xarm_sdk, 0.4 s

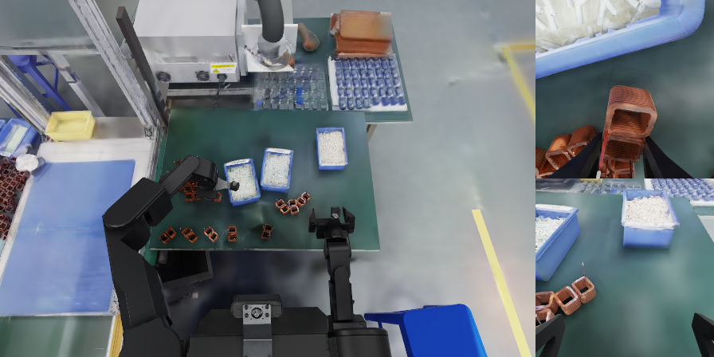R 439 -227 91, 92 1 -39, 2 -100 3, 99. L 527 187 48, 0 8 -100, -100 9 0, 31. Camera 29 -21 1175, 44 0 -90, -1 -100 0
right.set_servo_cartesian([439.0, -226.7, 90.8, 176.0, -66.9, 5.1])
right.set_gripper_position(843)
left.set_servo_cartesian([527.2, 186.7, 47.5, 179.7, 4.8, -95.1])
left.set_gripper_position(265)

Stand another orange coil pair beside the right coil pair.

right.set_servo_cartesian([439.0, -223.7, 89.8, 176.0, -66.9, 5.1])
left.set_servo_cartesian([464.2, 168.9, 80.9, 180.7, 4.5, -84.0])
left.set_gripper_position(131)
